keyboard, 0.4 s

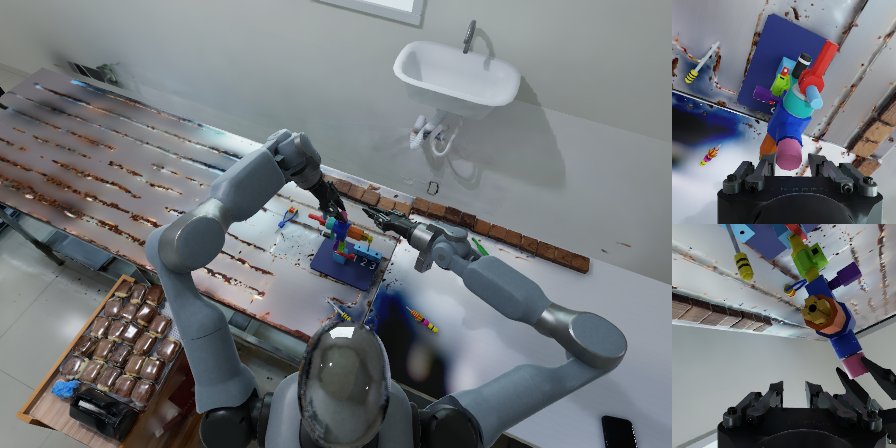R 112 977 720, -67 31 68, -74 -39 -55, 23. L 38 968 693, 50 87 -1, 3 -1 100, 36. Camera 1229, 1 83 56, 100 -2 0

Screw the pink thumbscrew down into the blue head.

L> r1 q15
